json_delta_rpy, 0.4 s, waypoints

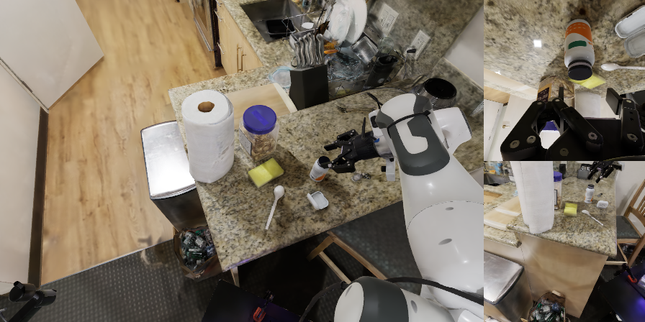R 603 104 137, -5 66 -75, -100 -9 -1, 67. Camera 102 179 804, 49 21 -85, 39 -92 0

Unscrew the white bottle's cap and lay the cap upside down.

{"arm": {"position": {"x": 1.7, "y": -0.3, "z": -18.2}, "rotation": {"roll": 33.0, "pitch": 3.3, "yaw": 0.9}}}
